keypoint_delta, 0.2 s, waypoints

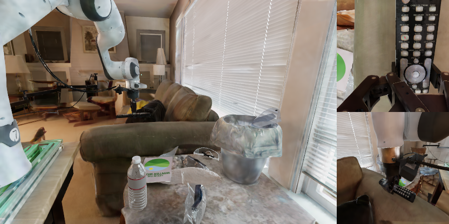R -209 287 984, 4 99 -13, -26 14 96, 48. Camera 483, 0 25 97, 100 -2 0

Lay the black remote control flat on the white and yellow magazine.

R545504504490505539511494462
